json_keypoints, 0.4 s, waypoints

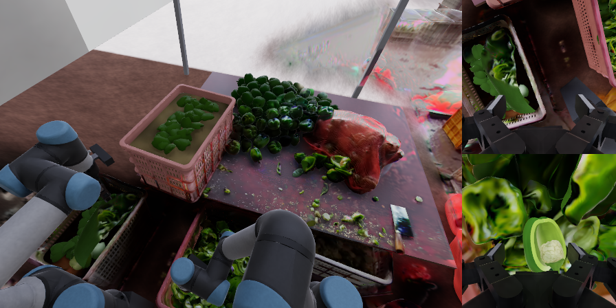R 91 99 -85, 0 0 -100, -59 -81 0, 78. L 329 396 294, -1 2 -100, -66 -75 -1, 85. Camera -93 -35 984, 65 -4 -76, -4 -100 2
{"right": {"points": [90.3, 99.5, 35.3, 119.7, 138.6, -84.6, 61.8, 59.8, -84.7]}, "left": {"points": [330.6, 393.8, 413.6, 294.5, 356.7, 293.3, 363.8, 435.5, 294.0]}}

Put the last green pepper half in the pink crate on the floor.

{"right": {"points": [90.6, 99.2, 104.2, 120.2, 138.7, -15.6, 62.1, 59.6, -15.9]}, "left": {"points": [330.5, 393.8, 413.6, 294.5, 356.7, 293.3, 363.8, 435.5, 293.9]}}
